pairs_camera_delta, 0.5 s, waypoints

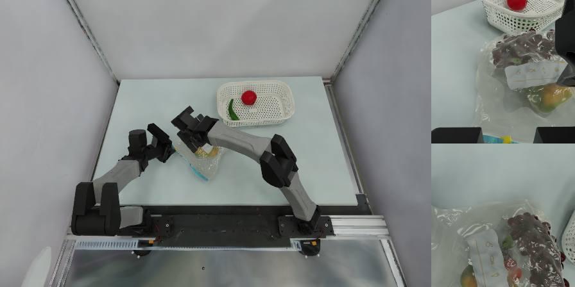R -52 -12 987, -13 -9 99, 76 -65 4, 72. L -186 30 1014, 60 -29 75, 74 57 -37, 11. Camera 955, -3 -50 -87

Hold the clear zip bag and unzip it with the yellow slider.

R: position x=+4 y=+8 z=+10 rotation rx=-2.2 ry=+0.3 rz=-0.6 grip=+1 | L: position x=-17 y=-21 z=+14 rotation rx=+0.1 ry=+2.0 rz=+1.2 grip=-11
